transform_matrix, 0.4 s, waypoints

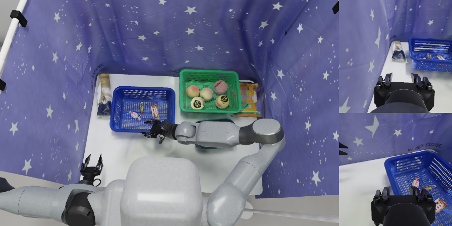R 396 101 148, 22 72 -66, 96 -28 2, 54. L 231 329 162, 86 4 -51, 7 -100 4, 55. Camera 29 -48 1416, 34 1 -94, 5 -100 1
right matrix: 0.168 0.960 0.225 0.396 0.638 -0.280 0.718 0.101 0.752 0.023 -0.659 0.148; gripper: 0.054
left matrix: 0.509 0.074 0.857 0.231 0.072 -0.996 0.043 0.329 0.858 0.040 -0.513 0.162; gripper: 0.055

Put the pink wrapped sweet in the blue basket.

right matrix: 0.164 0.957 0.237 0.337 0.636 -0.287 0.716 0.088 0.754 0.033 -0.656 0.162; gripper: 0.055
left matrix: 0.512 0.073 0.856 0.232 0.069 -0.997 0.044 0.329 0.856 0.037 -0.515 0.163; gripper: 0.056
